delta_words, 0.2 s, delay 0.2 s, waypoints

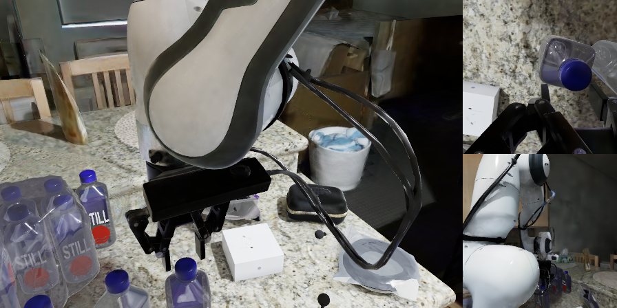R -68 370 391, 0 100 0, -89 0 -45, 47. Camera 541, 0 47 88, 100 0 0

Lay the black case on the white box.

R right 7 down 3 tipaway 0 open 9
